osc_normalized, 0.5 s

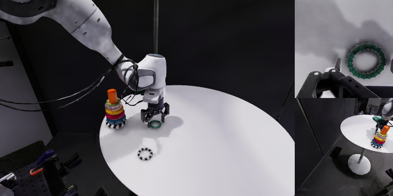R 634 -76 10, 0 0 -100, 95 -31 0, 82. Camera 190 -492 494, 60 64 -48, 72 -69 -2

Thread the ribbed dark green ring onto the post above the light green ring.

[0.003, 0.000, 0.000, -0.013, 0.006, 0.003, 0.35]
